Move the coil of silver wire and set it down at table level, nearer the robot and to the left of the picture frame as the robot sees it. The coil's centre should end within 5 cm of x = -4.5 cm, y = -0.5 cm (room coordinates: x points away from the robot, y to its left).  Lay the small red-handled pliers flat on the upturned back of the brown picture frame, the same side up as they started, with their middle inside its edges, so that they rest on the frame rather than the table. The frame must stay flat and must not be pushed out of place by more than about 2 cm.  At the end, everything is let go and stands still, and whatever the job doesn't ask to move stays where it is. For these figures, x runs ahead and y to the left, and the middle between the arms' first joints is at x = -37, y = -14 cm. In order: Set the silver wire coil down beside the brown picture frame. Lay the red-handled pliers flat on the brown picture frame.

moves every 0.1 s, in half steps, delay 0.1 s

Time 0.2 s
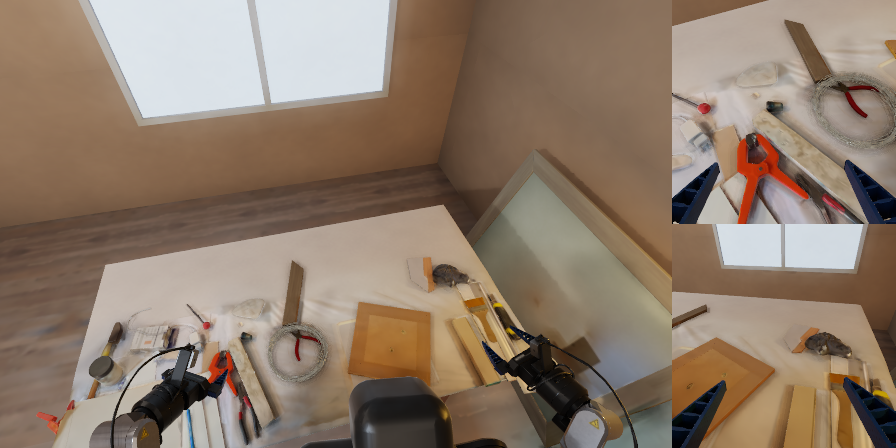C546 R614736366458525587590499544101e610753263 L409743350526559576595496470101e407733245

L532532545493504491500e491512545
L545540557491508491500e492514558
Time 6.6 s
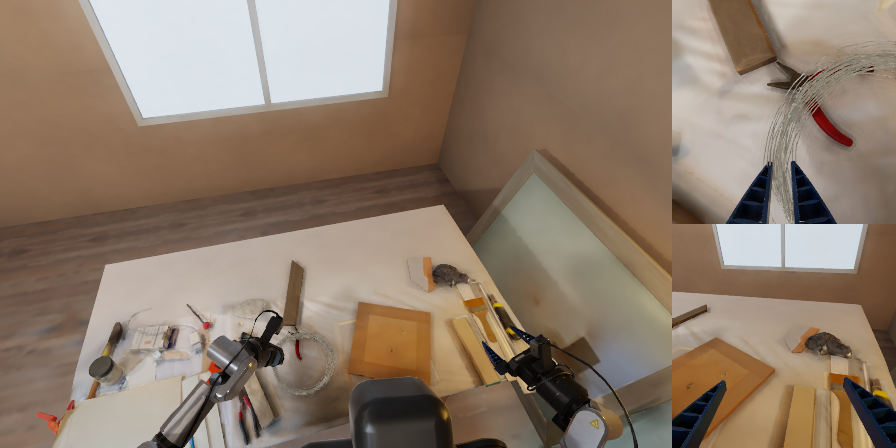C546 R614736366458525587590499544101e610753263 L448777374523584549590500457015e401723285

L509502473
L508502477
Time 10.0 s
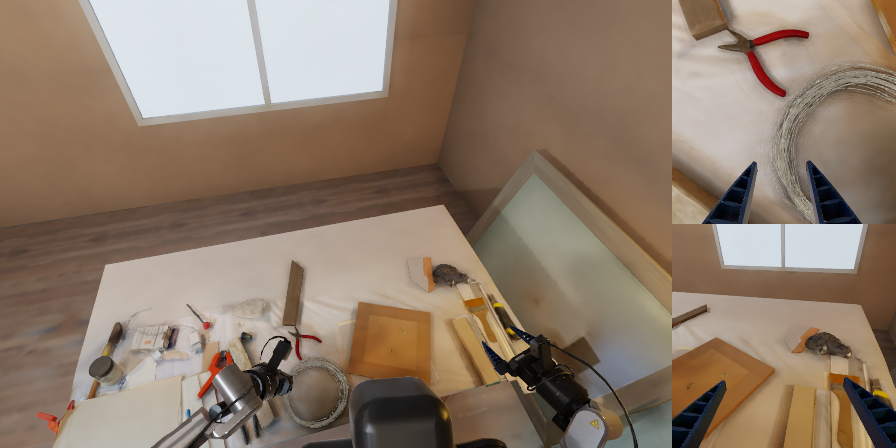C546 R614736366458525587590499544101e610753263 L457771353523584549590500457040e397717273

hold
hold
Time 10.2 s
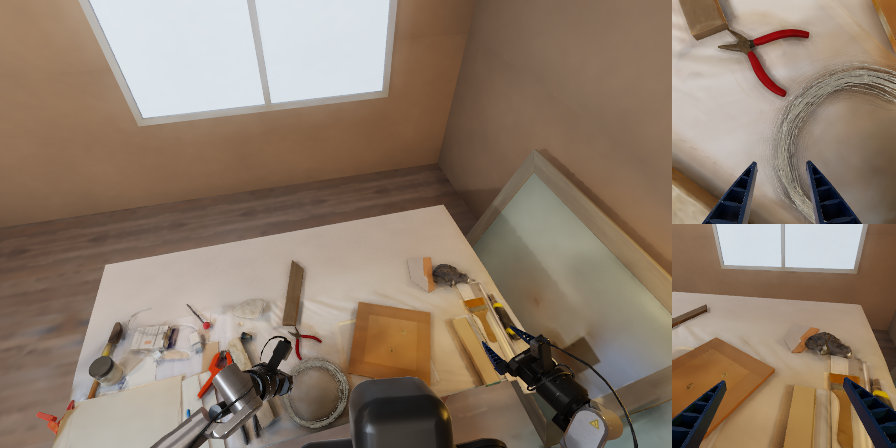C546 R614736366458525587590499544101e610753263 L457771353523584549590500457040e397717273

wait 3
L498504516500494500500e503508510
L497514552502480496500e514530536
L499526592505466494500e530550565
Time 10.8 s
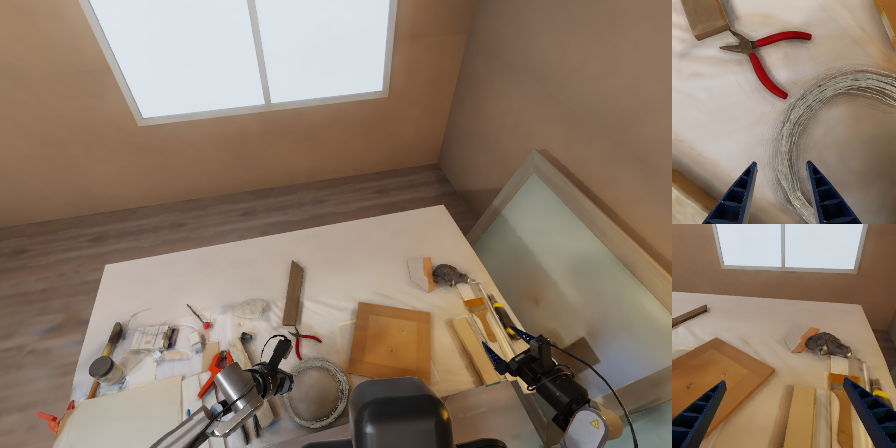C546 R614736366458525587590499544101e610753263 L457772358521583551593499463040e398720277

L513534614507460495500e545554591
L529530615508464499500e554544602
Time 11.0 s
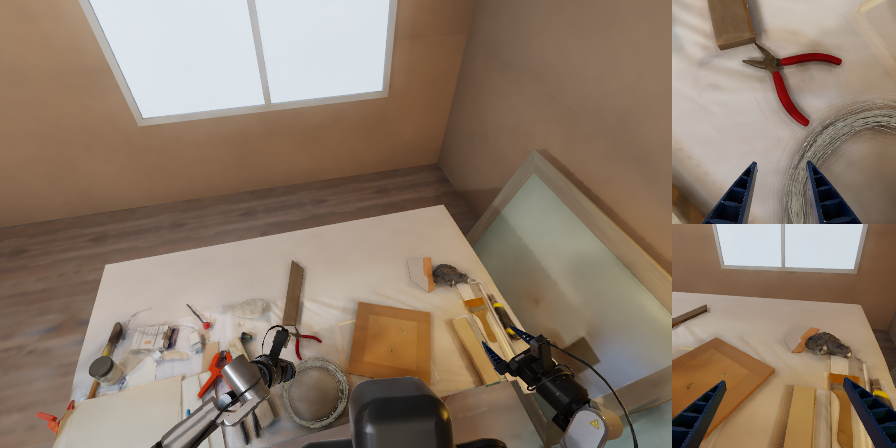C546 R614736366458525587590499544101e610753263 L457775366516582555597498475040e401724283

L536520598510474503500e555526594
L530508563508486503500e538512562
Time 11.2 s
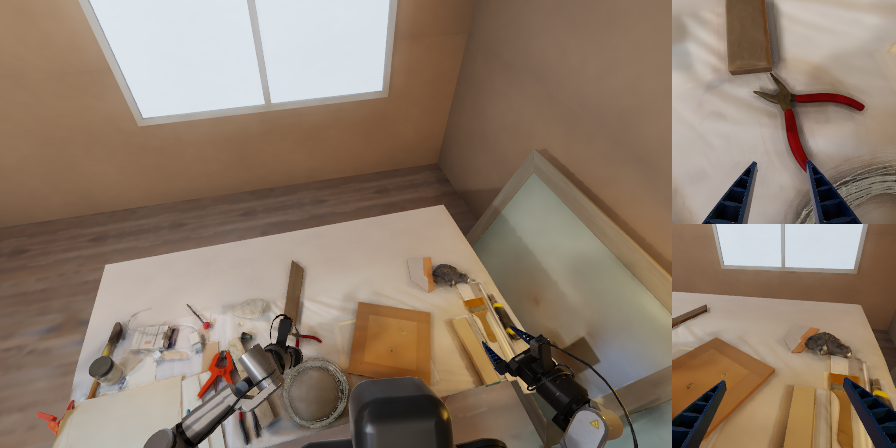C546 R614736366458525587590499544101e610753263 L459778378509580559599499487040e406728293

L514502525e515504526
L501500506
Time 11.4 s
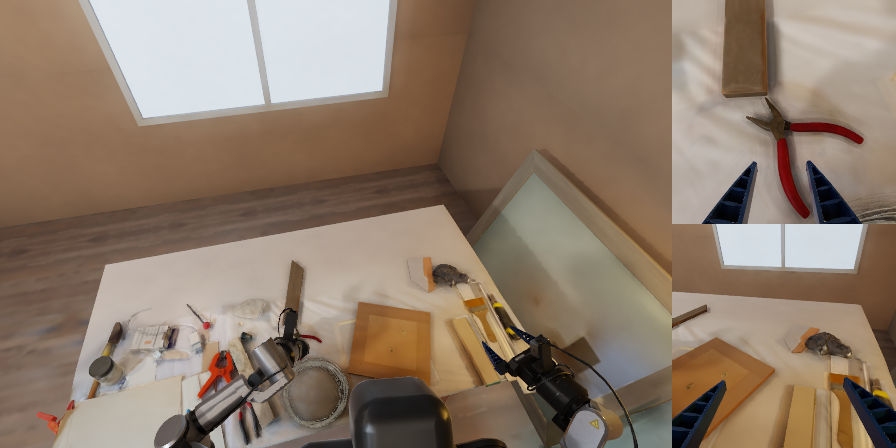C546 R614736366458525587590499544101e610753263 L462779383506579561600499491040e409729298

hold
hold
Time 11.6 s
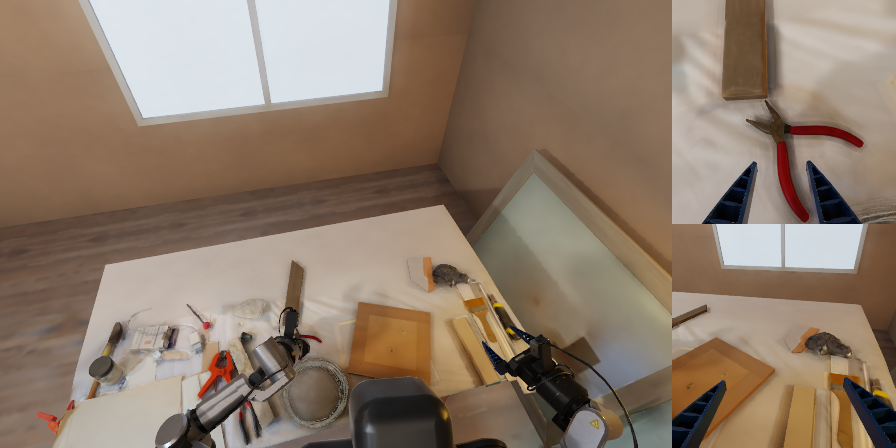C546 R614736366458525587590499544101e610753263 L462778383506579561600500491040e410729299

hold
L501508510500496500487
L500512522500490500487
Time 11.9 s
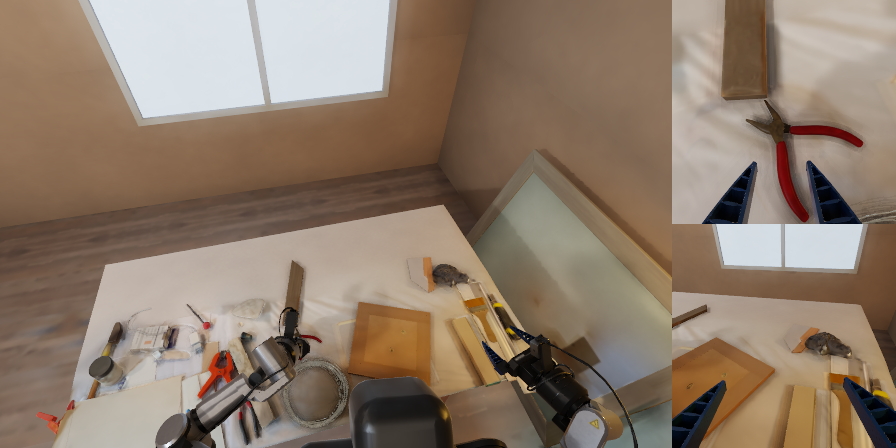C546 R614736366458525587590499544101e610753263 L462779384505579561600500492037e410729299

L502510516500492500493
L501514508500494502500
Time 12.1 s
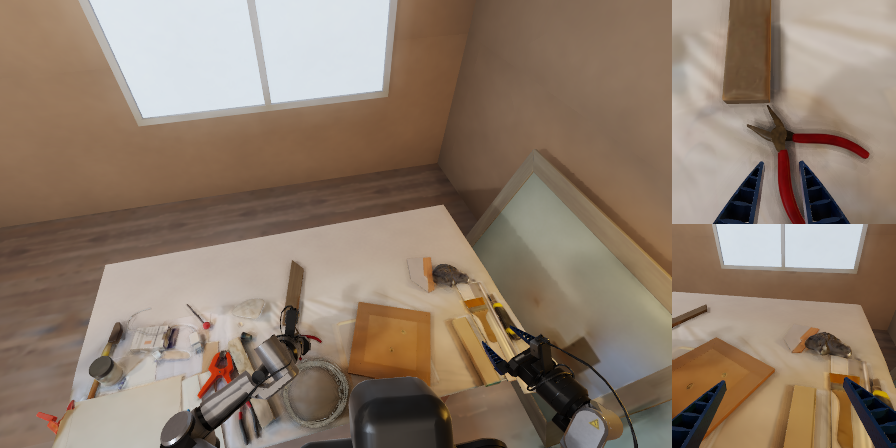C546 R614736366458525587590499544101e610753263 L462780386503579561600500495028e412730301

L500524504500492502500
L500524500500492500500e519530494
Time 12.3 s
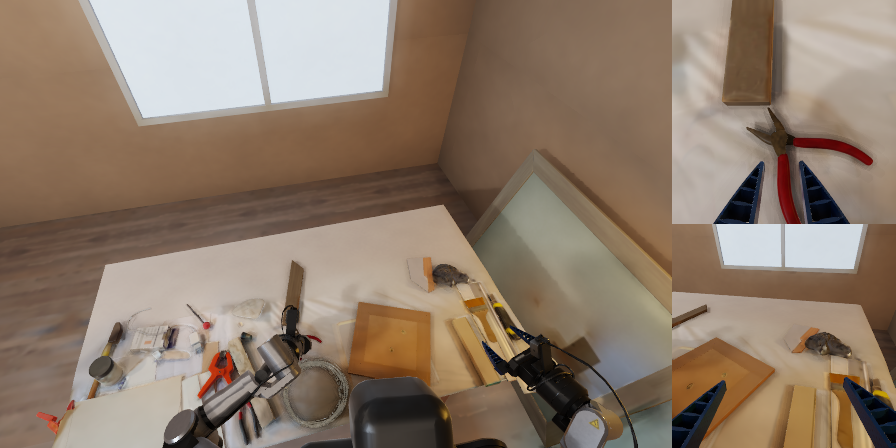C546 R614736366458525587590499544101e610753263 L462781387501579562600500498028e413732301

L500526498e515532487
L498530498
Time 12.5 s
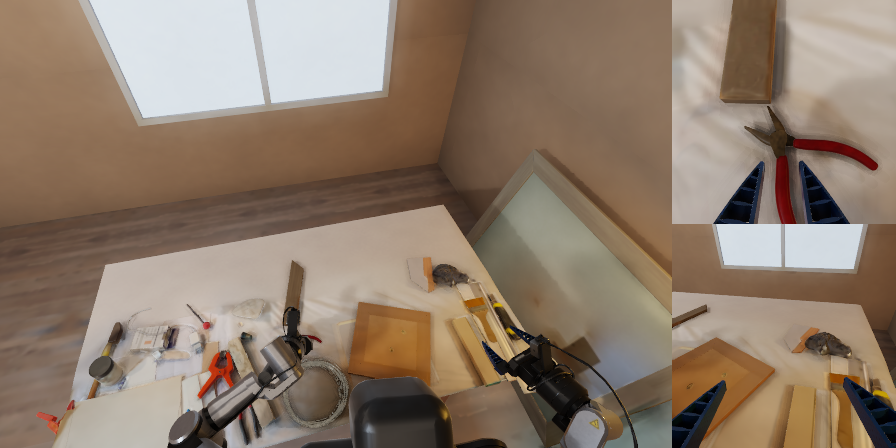C546 R614736366458525587590499544101e610753263 L463784387500579562600500500028e415735301

L498524500
L498518498
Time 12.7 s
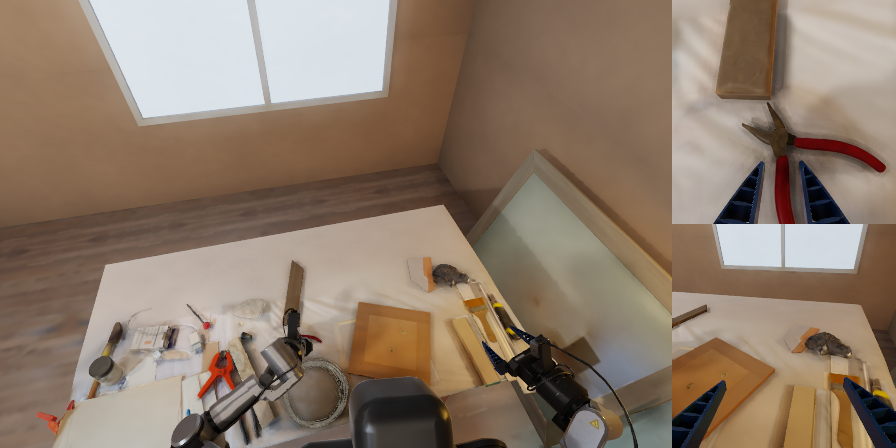C546 R614736366458525587590499544101e610753263 L462787387499579562600500501028e416736300

L500514498
L500510498500500500473e509518491
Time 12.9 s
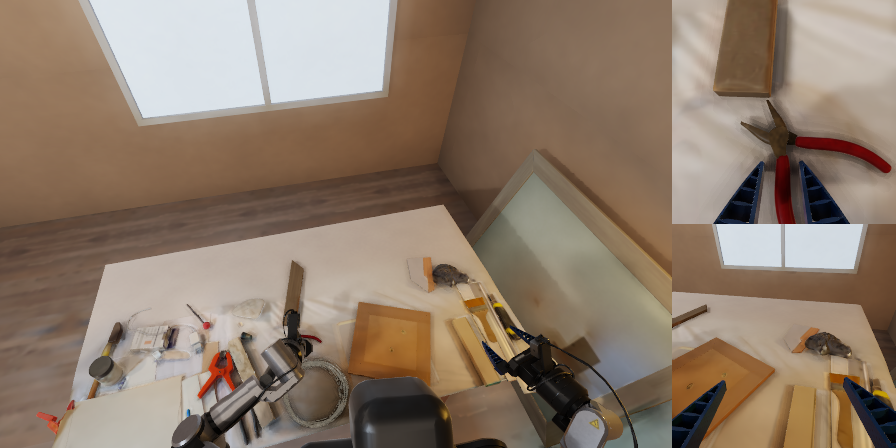C546 R614736366458525587590499544101e610753263 L462788387499579562600500501028e416737299

L500506498498500500473e509516493
L500506496498500500487
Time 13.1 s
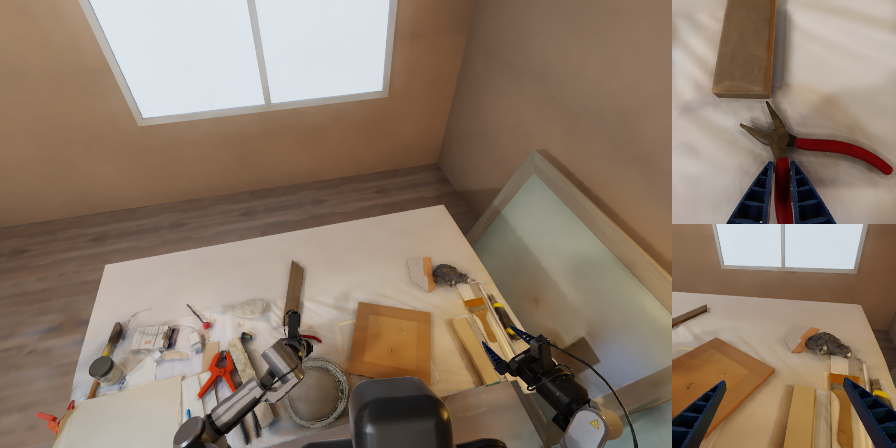C546 R614736366458525587590499544101e610753263 L463788387500578562600500500011e417738299

L498506496498500500490
L498506496498500500490
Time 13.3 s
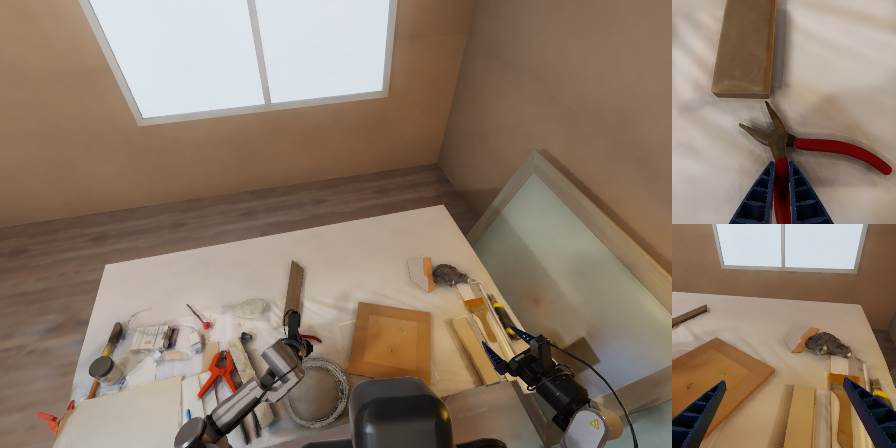C546 R614736366458525587590499544101e610753263 L463788387500578562600500500011e417739299

L498506496498500500490
L498488496
L498468496
L500444502
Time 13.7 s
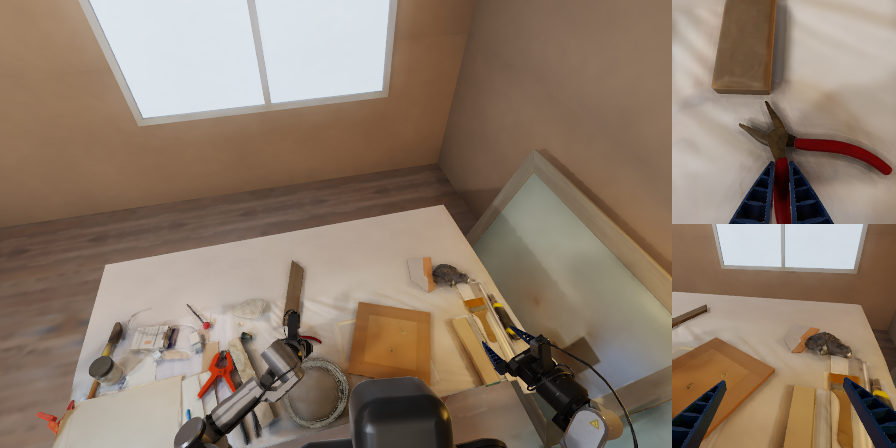C546 R614736366458525587590499544101e610753263 L462786385500580560600500501011e417738299

L501428508
L501452508
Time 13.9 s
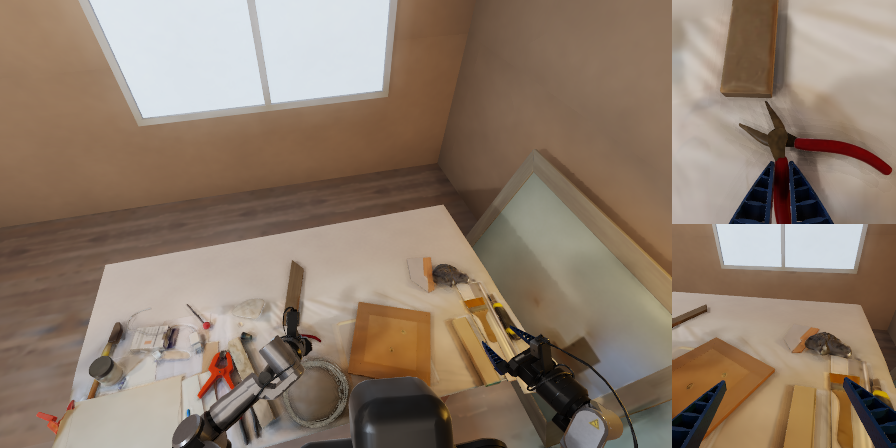C546 R614736366458525587590499544101e610753263 L462780386500580560600500500011e416736301

L499480506
L500494502
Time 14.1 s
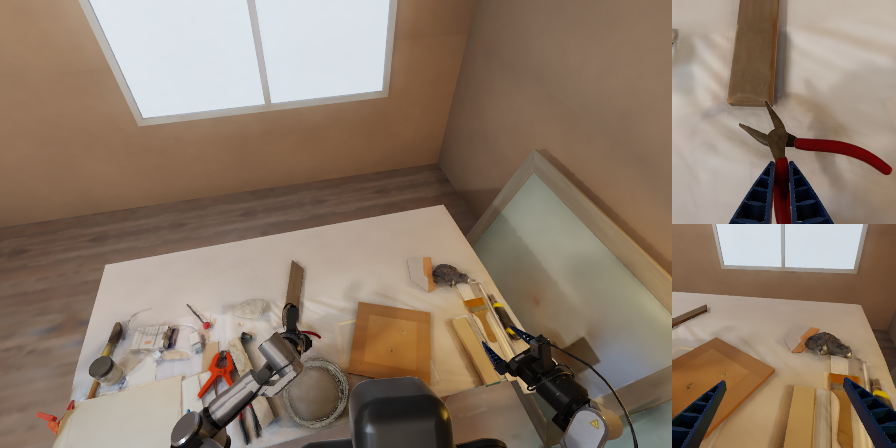C546 R614736366458525587590499544101e610753263 L462778386500579561600500500011e416735302

L500494502
L500494502
L500494504
L500496504
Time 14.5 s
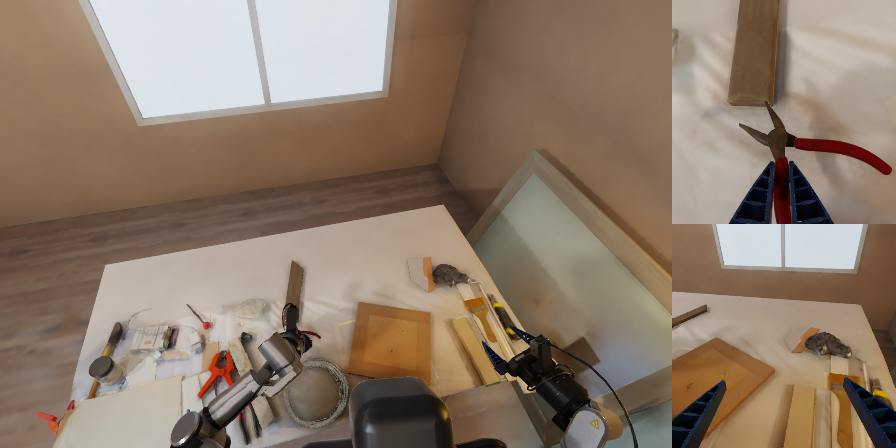C546 R614736366458525587590499544101e610753263 L462778386500579561600500500011e416735302

hold
hold
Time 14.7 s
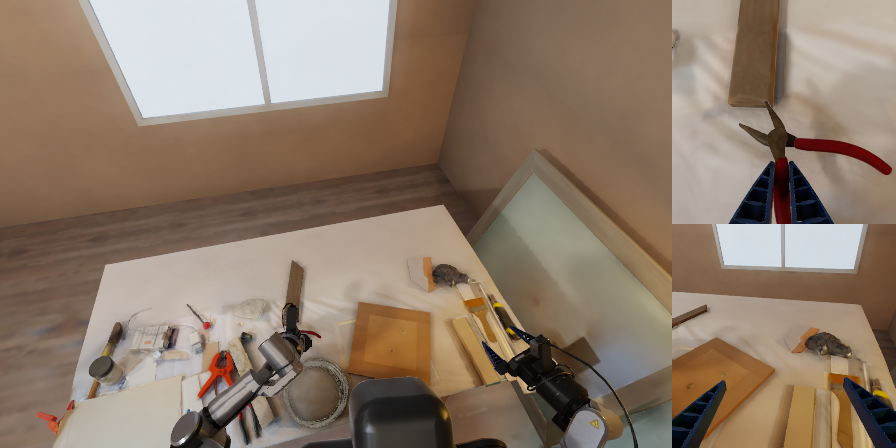C546 R614736366458525587590499544101e610753263 L462778386500579561600500500011e416735302

hold
L528500503500506498490e507500511
L602502504500524496490e530498537
L687504499499544494490e561494569
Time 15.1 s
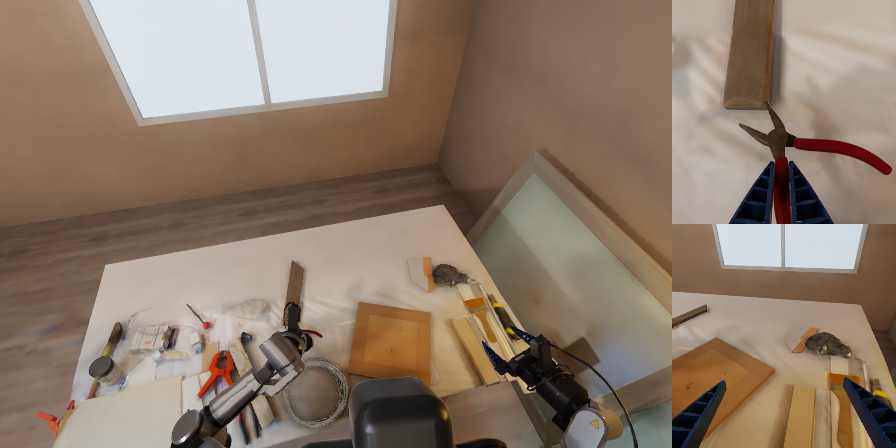C546 R614736366458525587590499544101e610753263 L467777387503579561600499497012e418734304

L735502482500558496490e584484587
L729500463502560502490e590472585
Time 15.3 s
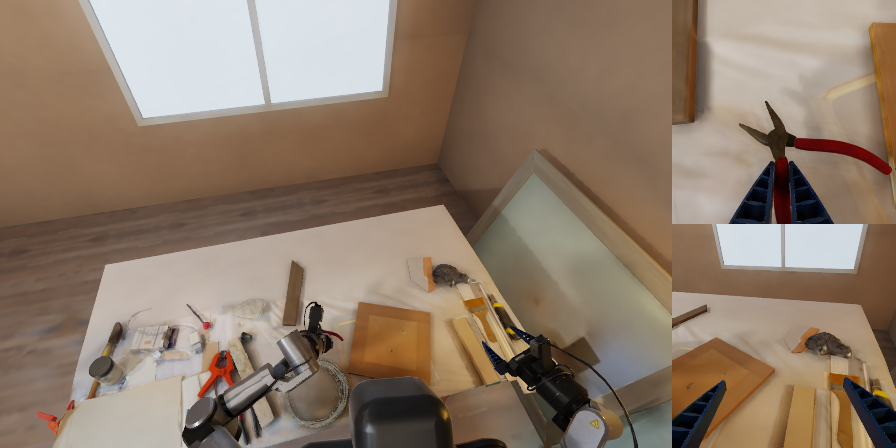C546 R614736366458525587590499544101e610753263 L495778386519579559596497474012e426733314

L686504452501552506490e581468571
L614504465501534506490e556476544
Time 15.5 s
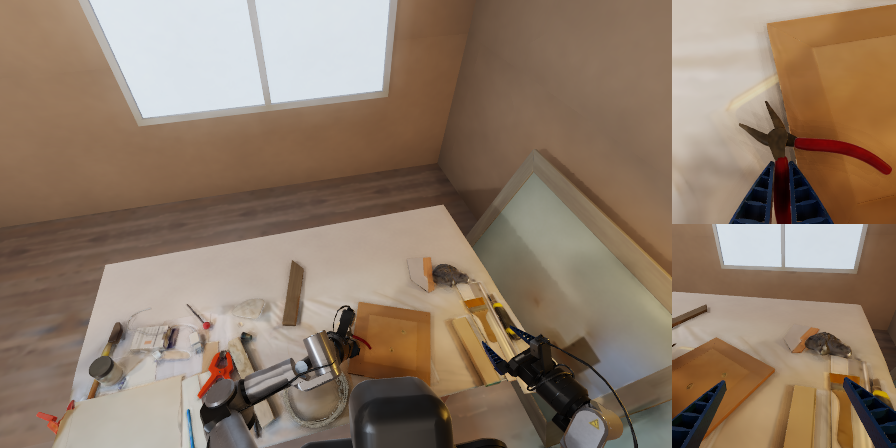C546 R614736366458525587590499544101e610753263 L511778382526579555591498460012e433731319

L544502484502514504490e524490517
L508502497
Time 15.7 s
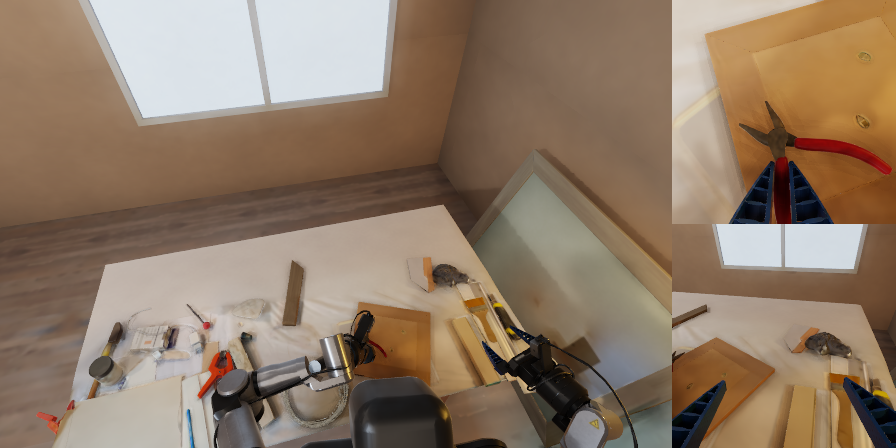C546 R614736366458525587590499544101e610753263 L520778379530579553587499451012e437729323

hold
hold
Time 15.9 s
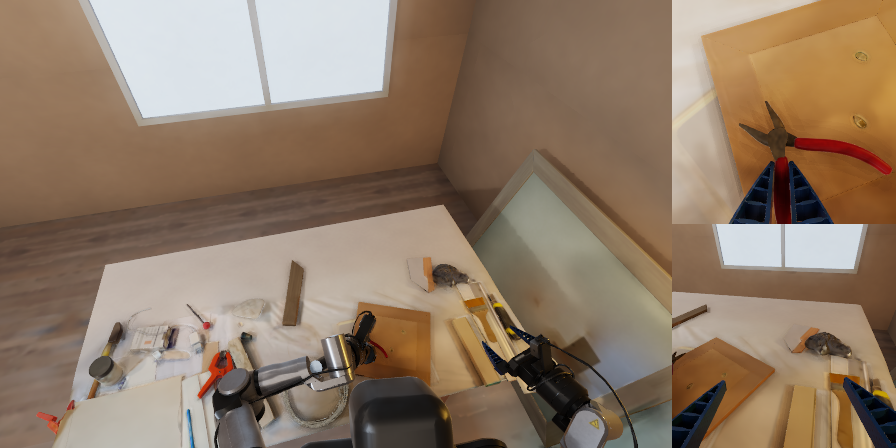C546 R614736366458525587590499544101e610753263 L521778379530579553587500450012e438729323

hold
L500514498
L500524498
L500520496
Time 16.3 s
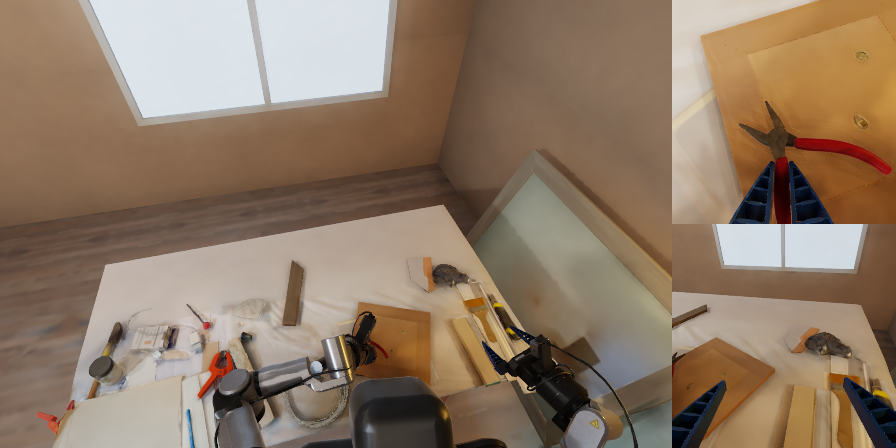C546 R614736366458525587590499544101e610753263 L521780379530579554587500450012e438729323

L500520496
L502526498
